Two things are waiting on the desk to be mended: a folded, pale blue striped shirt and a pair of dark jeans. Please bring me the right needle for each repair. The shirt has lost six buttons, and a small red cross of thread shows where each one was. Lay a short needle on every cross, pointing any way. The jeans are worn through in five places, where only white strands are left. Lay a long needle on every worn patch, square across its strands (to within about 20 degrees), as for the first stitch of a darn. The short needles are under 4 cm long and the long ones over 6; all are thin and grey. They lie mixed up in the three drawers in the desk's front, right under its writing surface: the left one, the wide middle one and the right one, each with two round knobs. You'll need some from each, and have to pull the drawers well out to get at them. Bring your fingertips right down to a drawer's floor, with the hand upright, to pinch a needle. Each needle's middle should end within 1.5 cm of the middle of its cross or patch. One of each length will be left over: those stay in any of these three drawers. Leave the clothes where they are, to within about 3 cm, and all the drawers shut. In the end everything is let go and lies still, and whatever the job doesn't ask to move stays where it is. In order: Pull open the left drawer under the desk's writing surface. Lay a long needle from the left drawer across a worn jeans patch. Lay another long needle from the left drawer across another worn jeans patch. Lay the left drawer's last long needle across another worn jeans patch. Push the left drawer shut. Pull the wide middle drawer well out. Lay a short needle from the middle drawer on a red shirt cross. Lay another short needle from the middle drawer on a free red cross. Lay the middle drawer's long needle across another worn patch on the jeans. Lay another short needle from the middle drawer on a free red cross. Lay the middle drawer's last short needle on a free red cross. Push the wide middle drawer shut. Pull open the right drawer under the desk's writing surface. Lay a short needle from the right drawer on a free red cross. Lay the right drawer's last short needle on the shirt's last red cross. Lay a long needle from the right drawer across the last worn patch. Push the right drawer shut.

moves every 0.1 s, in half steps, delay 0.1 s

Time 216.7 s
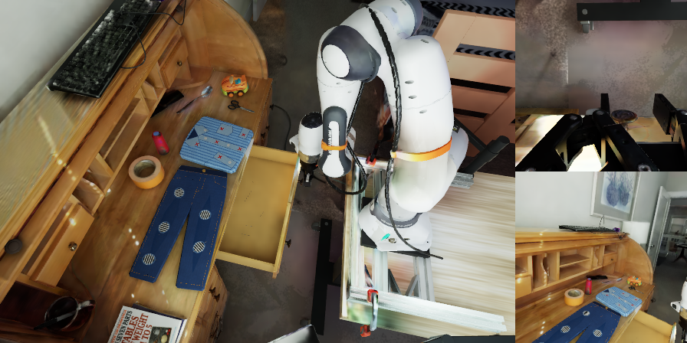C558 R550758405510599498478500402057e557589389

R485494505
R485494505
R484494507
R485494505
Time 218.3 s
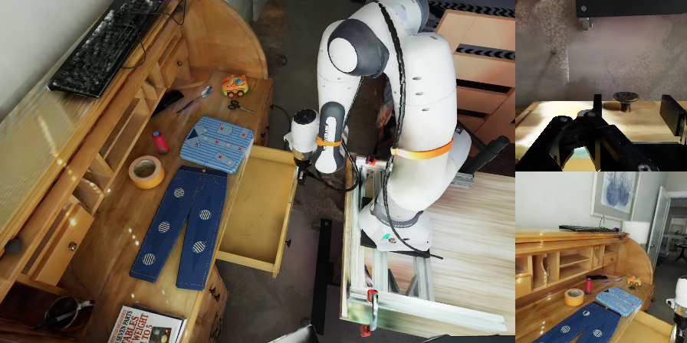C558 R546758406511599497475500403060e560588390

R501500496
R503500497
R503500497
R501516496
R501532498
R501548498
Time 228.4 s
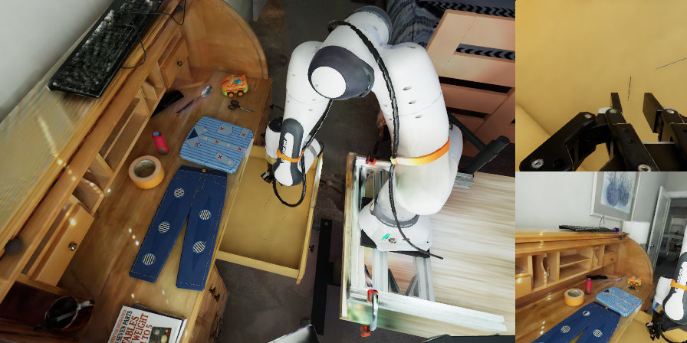C558 R518762405502600502421503439029e546594382

R488548493497506503500
R488542493497504503500
R491536494
R492524499
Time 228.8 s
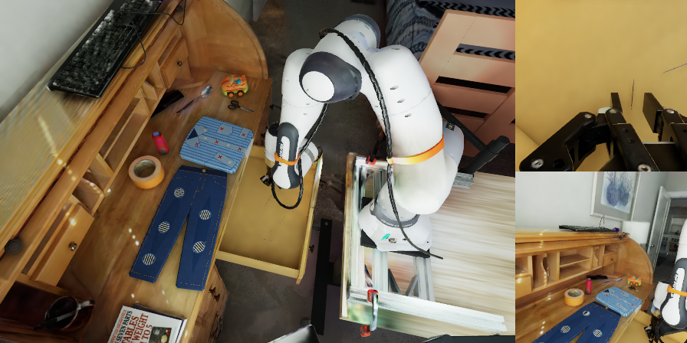C558 R518768405502600501420502440029e543600385

R492518499
R492516499
R492512499
R493512497
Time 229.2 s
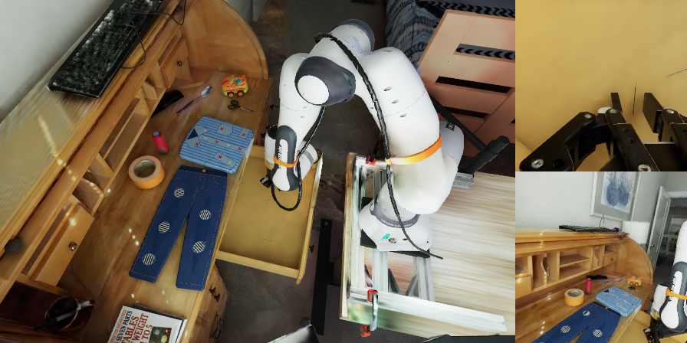C558 R517772405502600501420502440029e542603386

R493514497
R493514497
R493512497
R493508497
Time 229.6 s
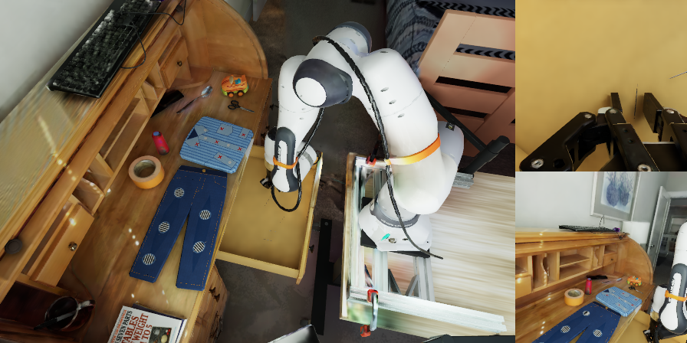C558 R517773405502600501420502440029e541605387

R493504497
R494504498
R494504498
R494504498
R495504496
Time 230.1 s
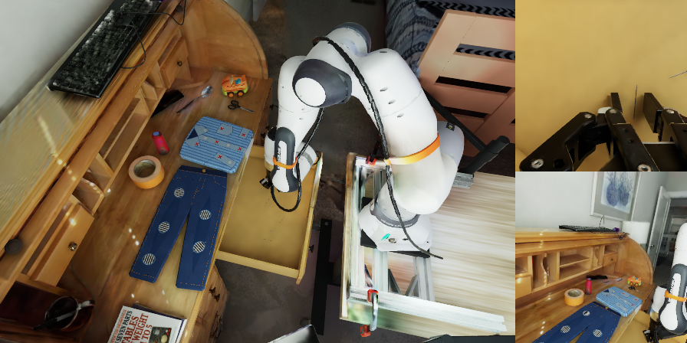C558 R517773405501600501420501441029e541605387

R497504497
R499504497
hold
hold
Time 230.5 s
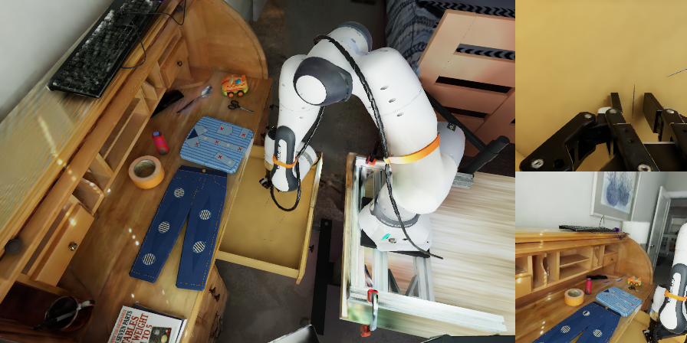C558 R517773405500600500419500442029e542605388

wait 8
R501506498
R501508498
R501508498
R501508498
R501508498
R501508498
R501508498500500500471
R501508498500500500471
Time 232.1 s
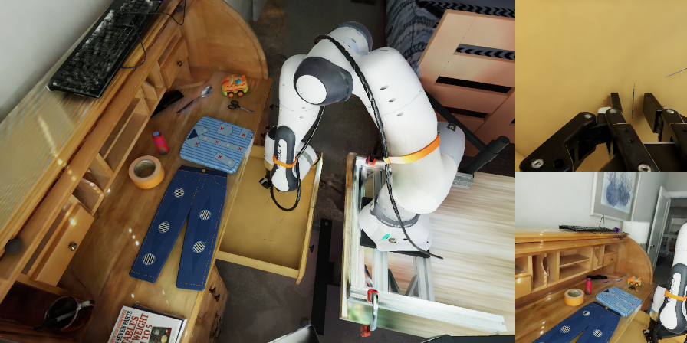C558 R516773405500600500419500442025e542605388

R503508499501500498475
R509508504499500497484
R511510504499500497493
R513508505
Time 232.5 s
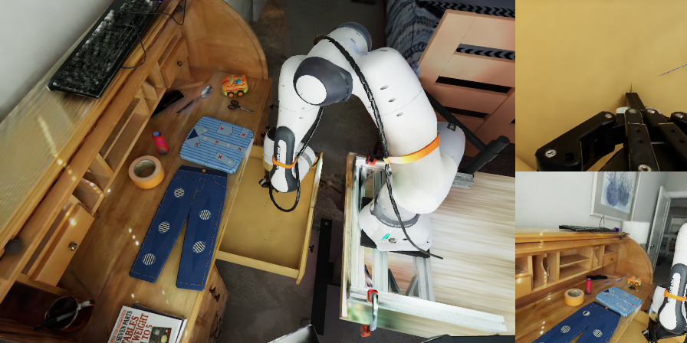C558 R515773404499600500419499442001e542606388

R513492505
R513474505
R513442505
R511410504
R510376502
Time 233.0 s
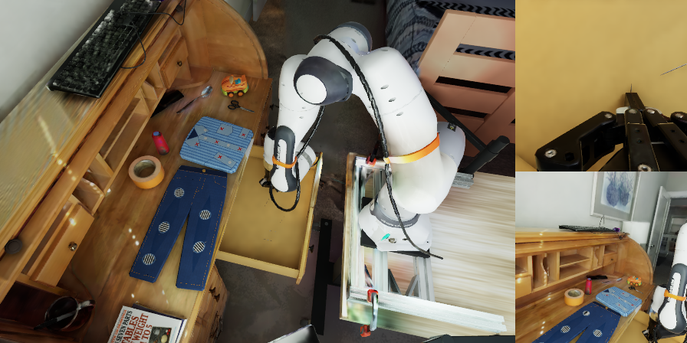C558 R515773405499600500418499442001e543603388

R510350497
R514336493
R518332488
R521366485
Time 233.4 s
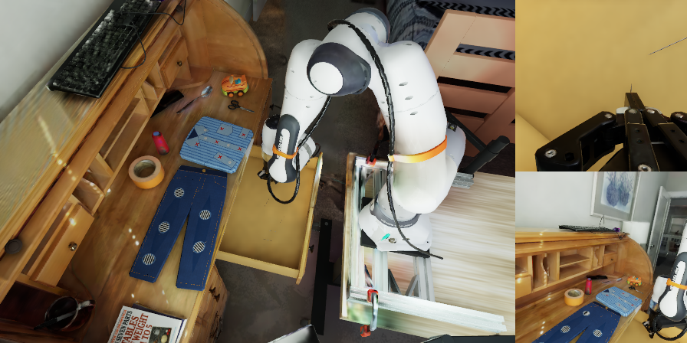C558 R514760407499600500418499442001e548595385

R524402482
R525436480
R525456480
R522466483
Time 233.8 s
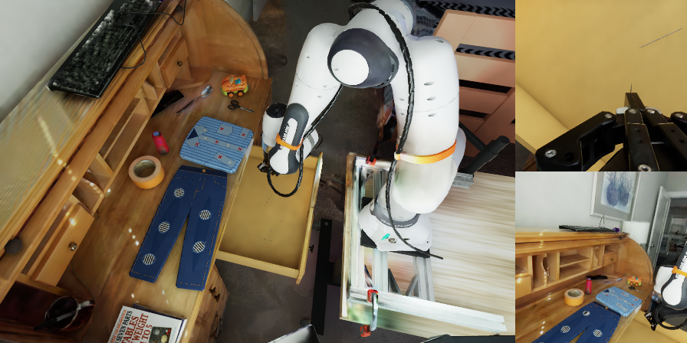C558 R514750407500600500418500442001e555585380

R517466485
R510464491
R503466499
R497470503
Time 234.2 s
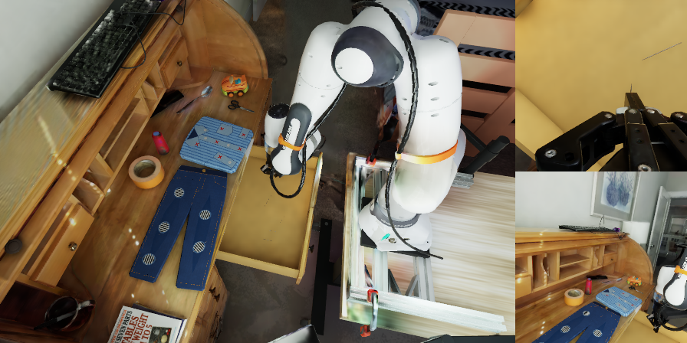C558 R517748404501600498418500442001e557583379

R493480506
R494492504
R497500503
R497506501
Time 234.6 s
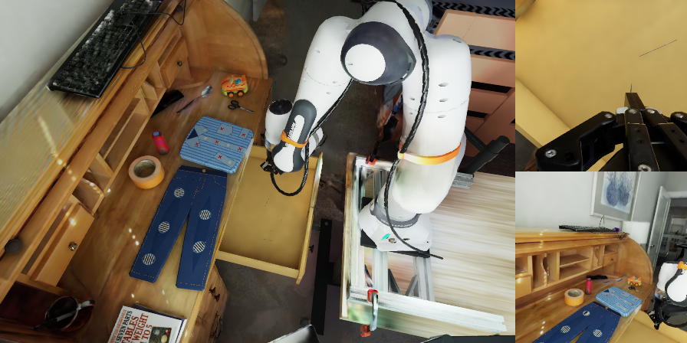C558 R517745405500600499419500442001e559581377

R497508501
R497508501
R497508501
R497508501
R497508501
R497508501
R497506503
R494504504
R494502504
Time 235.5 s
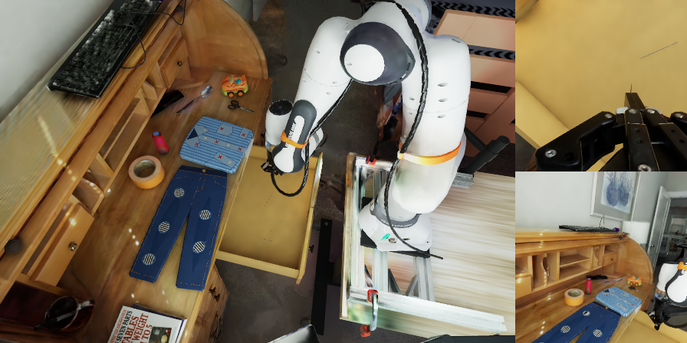C558 R517745405501600499419500442001e559581377

R494502504
R497502503
hold
hold
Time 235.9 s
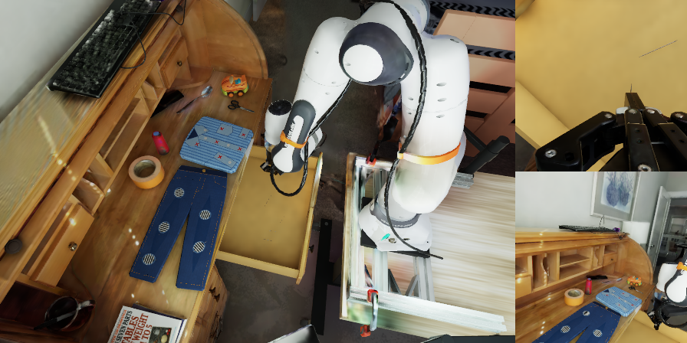C558 R517746405501600499419500442001e559581378

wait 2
R481482520503500499499
R463466539
R447450556505500498499
R442440563504500495499
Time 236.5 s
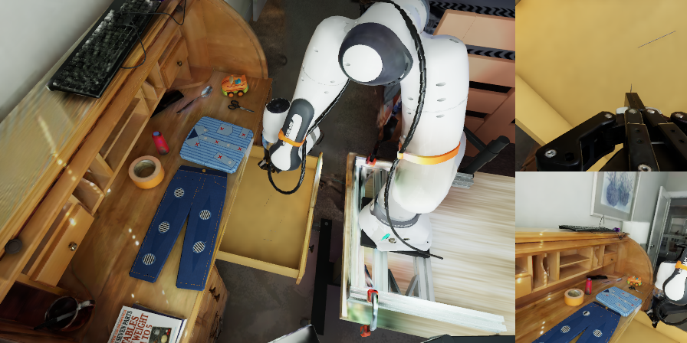C558 R512744409499600500419500441001e559581378

R443436561503500493499
R441434556503502493499
R461450534501502492499
R457456528500502494499
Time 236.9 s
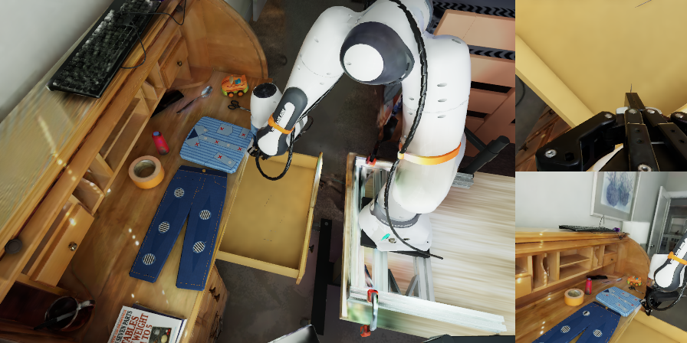C558 R504737418500600502419501441001e559581377

R452460528500502494499
R439464529498502495499
R430470530
R445484519497504497499
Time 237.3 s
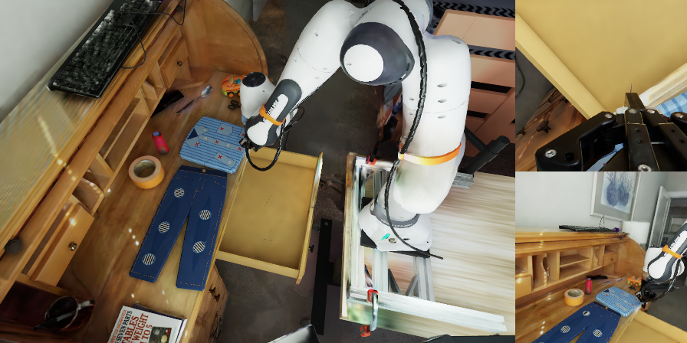C558 R495731425500600503420502440001e559581377

R445496513494504498499
R448502505493504497499
R449504503493504497499
R457502500493504497499
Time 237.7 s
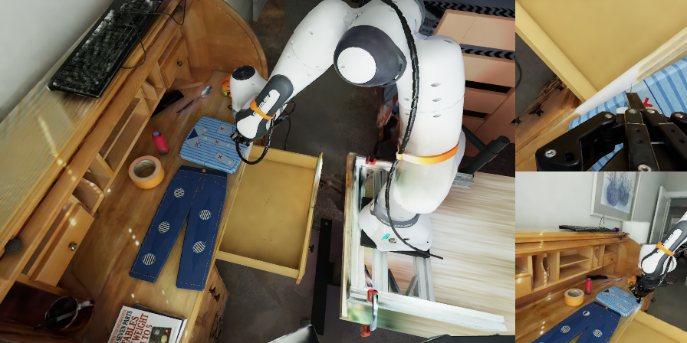C558 R488730428500600503420502440001e556584379

R468510498494504498499
R479516494494504498499
R484518491494504498499
R485518490494504498499
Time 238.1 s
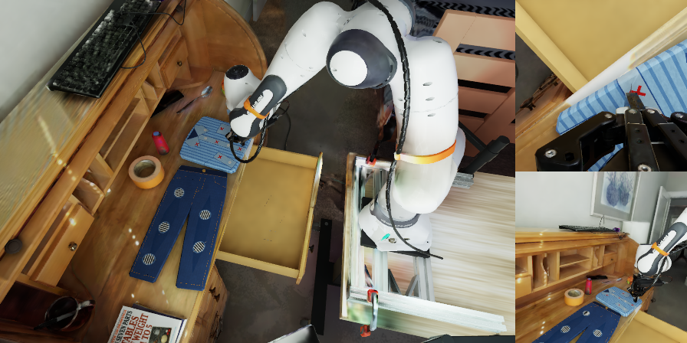C558 R485733429500600502420501440001e554586380

R484516491494504500499
R484516491494504500499
R484516491496504500499
R486512492
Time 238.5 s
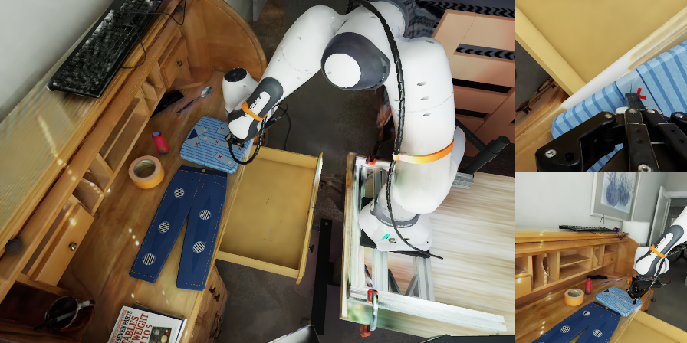C558 R484735429501600501420501440001e552588382

R488506493
R488500493
R488496493
R490496492
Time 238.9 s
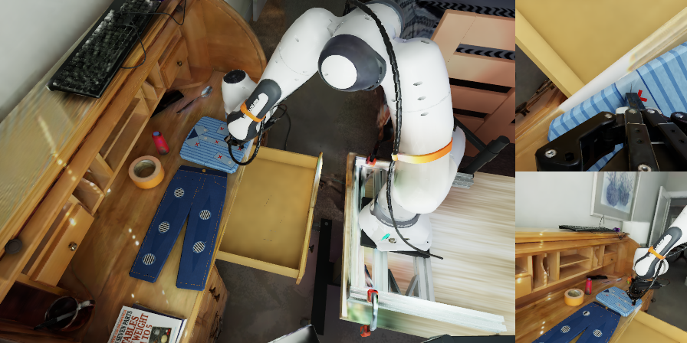C558 R483737429501600501420501441001e551590382

R492496493
R496498494
R500498496
hold
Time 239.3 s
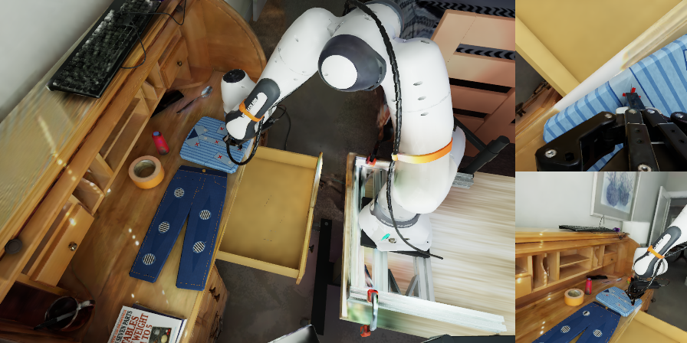C558 R482736429500600500419500442001e551590382

hold
hold
R503500499499500497514
R503502499499500497514
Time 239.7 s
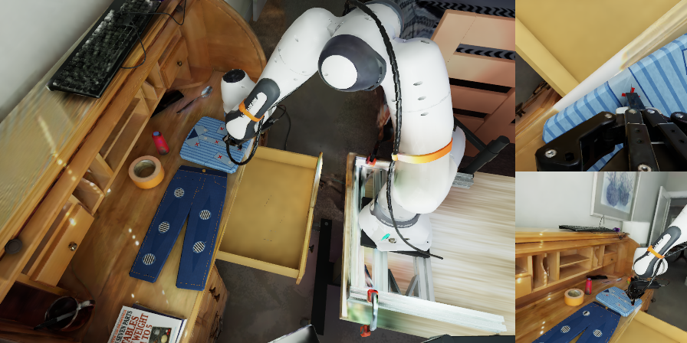C558 R482736428500600500419500442002e551590382

R502488501499500497511
R500478500
R511466477497492501500
R524456451495482502500
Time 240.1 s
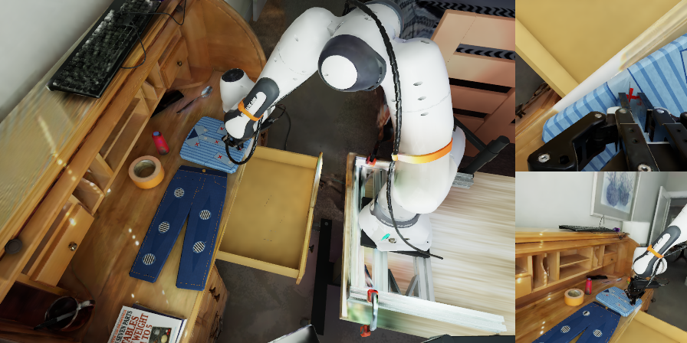C558 R482736428501600499419500442015e552589382

R537460424493476506500
R550468408491474505500
R560476403491474507500
R561482406492474510500
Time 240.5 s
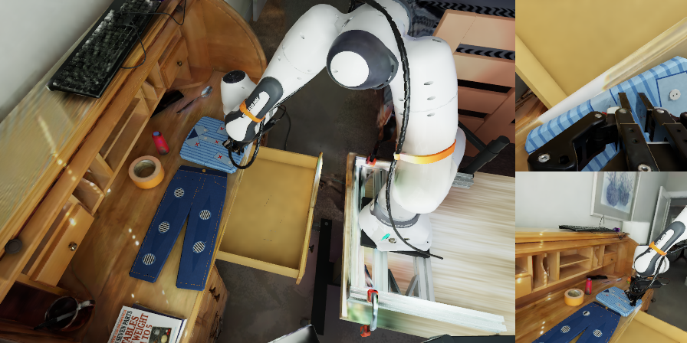C558 R483733418500600495426496433015e554586379

R562488410496474511500
R561494412496472511500
R558502413498472510500
R554508414500472511500
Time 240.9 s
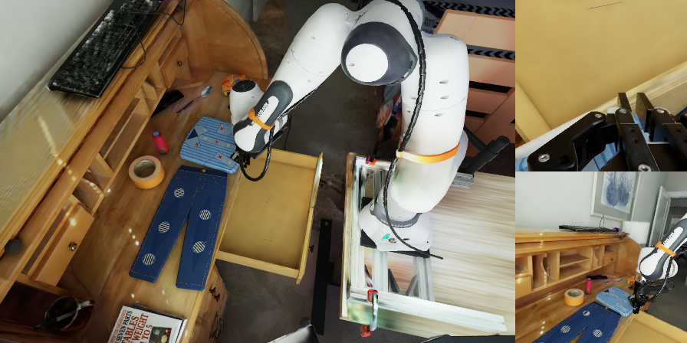C558 R490734402498599488437490423015e558581377

R550518419503472510500
R548524422503472508500
R545532425506474507504
R542538428506474507500
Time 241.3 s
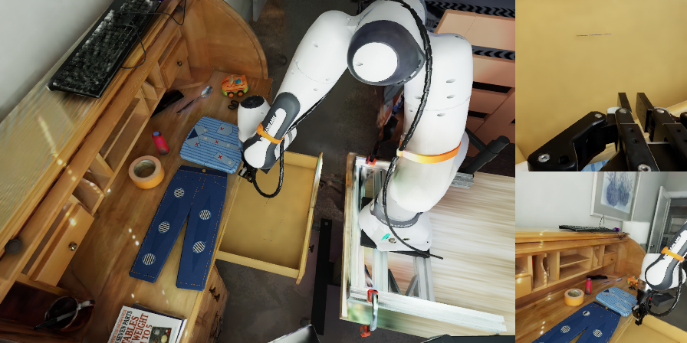C558 R495738391498599487447487416015e559581376

R537546429509472506505
R533552427507470505500
R532556426507470505500
R533558429507472505500
